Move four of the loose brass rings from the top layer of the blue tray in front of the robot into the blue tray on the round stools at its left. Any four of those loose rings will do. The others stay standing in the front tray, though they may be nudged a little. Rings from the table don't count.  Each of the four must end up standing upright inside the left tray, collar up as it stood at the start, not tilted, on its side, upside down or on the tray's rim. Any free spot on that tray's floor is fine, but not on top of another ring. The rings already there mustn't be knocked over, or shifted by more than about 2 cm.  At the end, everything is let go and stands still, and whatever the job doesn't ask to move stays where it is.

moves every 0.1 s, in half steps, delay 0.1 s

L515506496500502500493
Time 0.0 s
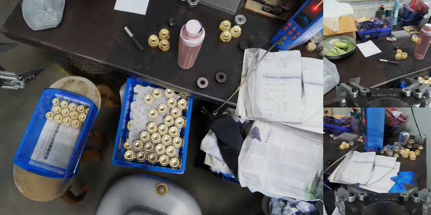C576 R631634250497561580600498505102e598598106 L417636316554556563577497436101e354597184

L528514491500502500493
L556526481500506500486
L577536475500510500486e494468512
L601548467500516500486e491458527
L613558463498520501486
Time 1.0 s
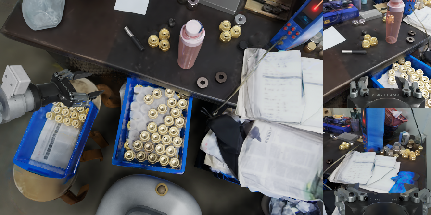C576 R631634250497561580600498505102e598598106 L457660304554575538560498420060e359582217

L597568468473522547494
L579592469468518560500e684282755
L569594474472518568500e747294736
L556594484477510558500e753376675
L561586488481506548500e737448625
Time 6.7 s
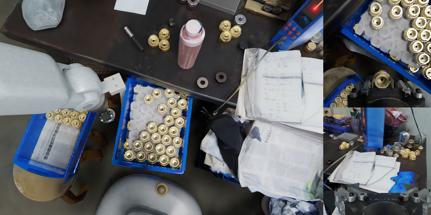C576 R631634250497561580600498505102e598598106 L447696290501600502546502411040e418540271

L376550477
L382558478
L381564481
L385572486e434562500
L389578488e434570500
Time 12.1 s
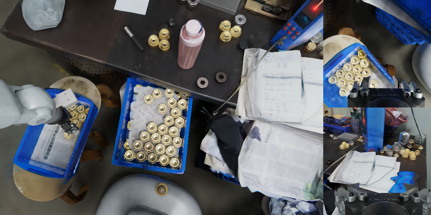C576 R631634250497561580600498505102e598598106 L421711286500600502557502418053e396554268

L623428518499492498500
L626432521500490500500e584452520
L631442525502492499500e604452526
L631448525503494500500
L631460528501492502500
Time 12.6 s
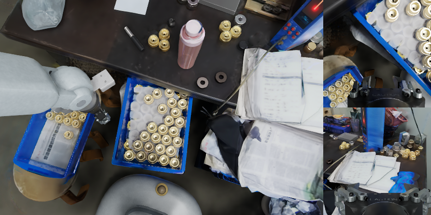C576 R631634250497561580600498505102e598598106 L454695291500600501565501424053e415544272

L635468530500492500500e618480517
L636484531500494500500e628492517
L638494534503494500500
L623522531
L613542531
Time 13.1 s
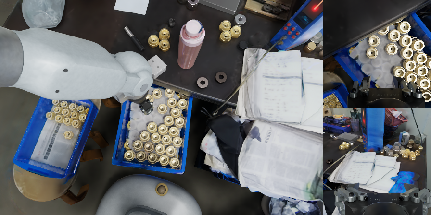C576 R631634250497561580600498505102e598598106 L488692298500600501570501428053e440546277

L576562522
L552566518e519584531
L520560510e489576529
L509546505
L502528506
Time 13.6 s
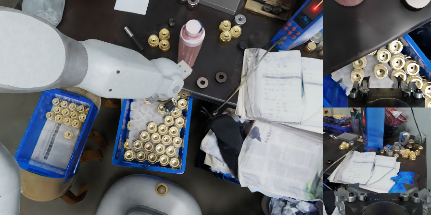C576 R631634250497561580600498505102e598598106 L500707300500600501569501428053e449560283

L500520503
L500510503e488518507
L498504501e486514505
hold
hold
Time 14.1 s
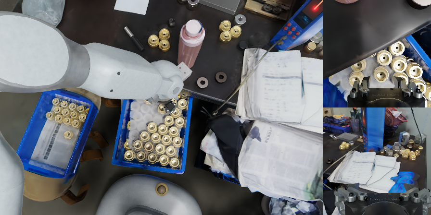C576 R631634250497561580600498505102e598598106 L501710301500600502570501428053e448565284

hold
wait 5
L499512498500490500500
L499524498500480500500
L499528498500486500500
L501526502e480540510
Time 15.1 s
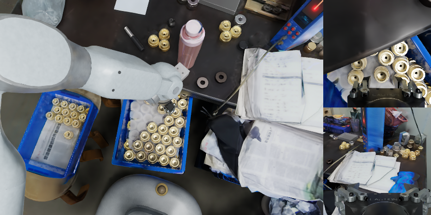C576 R631634250497561580600498505102e598598106 L500713300500600502576501435053e448568285

L501522502e476540508
L503518500
L505512504
L501510502
L503506500500500500493
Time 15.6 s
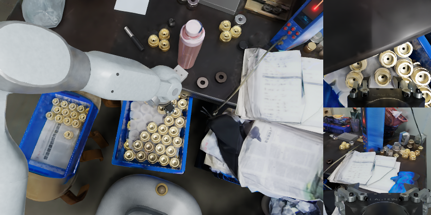C576 R631634250497561580600498505102e598598106 L500718301500600502576502435053e445574286

L504504499500500500493e490514503
L504502499500500500486e488514501
L502500499499500498486
L501498502500500500486
L501500502500500500486
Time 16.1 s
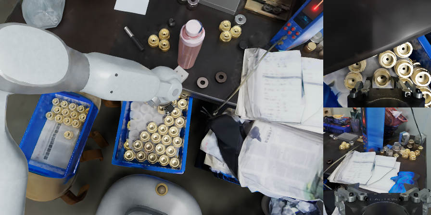C576 R631634250497561580600498505102e598598106 L500718301500600502576501435040e444576286

L501500502500500500493
L501500502500500500493
L502500499500500500493
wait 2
L502482499
L500462500
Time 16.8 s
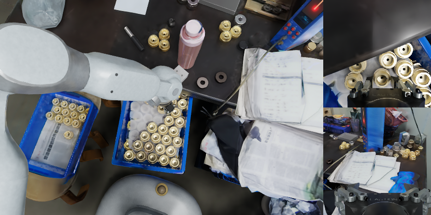C576 R631634250497561580600498505102e598598106 L500718300499600501576501435040e442573286

L494428502
L484406499
L454406493
L426416487
L386442480
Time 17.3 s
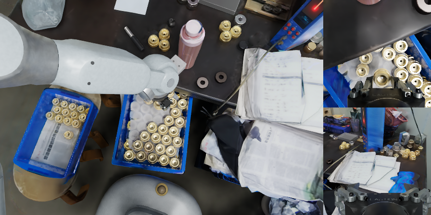C576 R631634250497561580600498505102e598598106 L492697300500600502576502435040e431560282

L369462475
L357486469e403454457
L360498470e416458454
L357512472
L358524471
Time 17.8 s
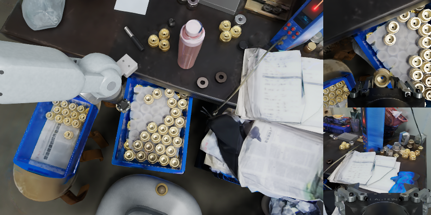C576 R631634250497561580600498505102e598598106 L457693296499600503575502434040e407550272

L364532472e428496457
L366538475e448492462
L365546476
L368552476
L370558482e468518485
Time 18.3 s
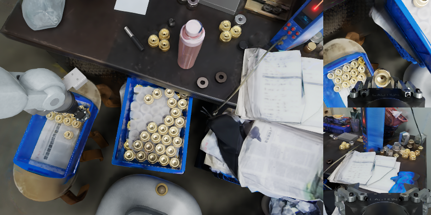C576 R631634250497561580600498505102e598598106 L423704290500600501575501434040e390552263

L372564486e481524495
L371576484
L378584483
L386592487
L393598490
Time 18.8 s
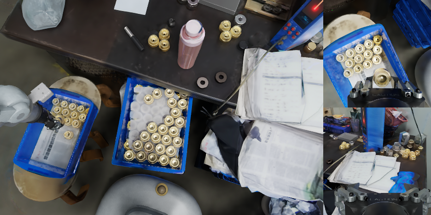C576 R631634250497561580600498505102e598598106 L391726285500600501575501434040e383567263

L409608494
L423614499
L448608505e505604514
L466598509e515598513
L488578514
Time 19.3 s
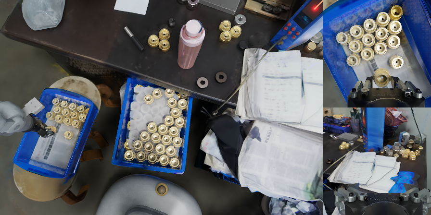C576 R631634250497561580600498505102e598598106 L377751282500600501576501435040e383588266

L494564512
L496544508
L498530507
L498520507
L499516506
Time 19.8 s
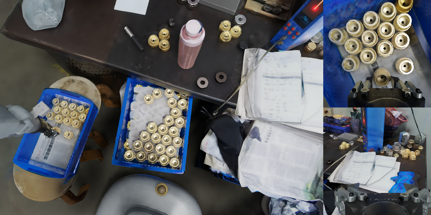C576 R631634250497561580600498505102e598598106 L377762284499600501576501435040e388600268

L498508504e516508511
Le513502510
hold
L500498503
L500498503
